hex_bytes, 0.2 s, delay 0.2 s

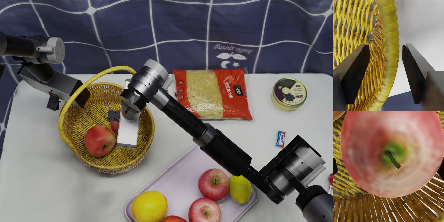R -101 814 414, -13 94 32, 11 -31 95, 81. L -264 812 479, 8 98 17, -91 0 42, 26. Camera 883, 0 88 48, 100 0 0

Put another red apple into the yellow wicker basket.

77B7406298008008000008027F67978008008007F0
